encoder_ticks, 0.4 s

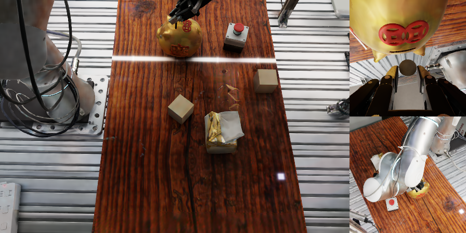R joints 26 -38 11 85 14 -9 41, 337 243 153, -71 -11 -70, -3 -98 19, 24. Camera 354 -372 803, -1 38 -92, 100 2 0
2340,1615,2170,3014,2204,1945,2511,24

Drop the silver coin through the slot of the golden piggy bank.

2340,1594,2165,2984,2201,1935,2508,0
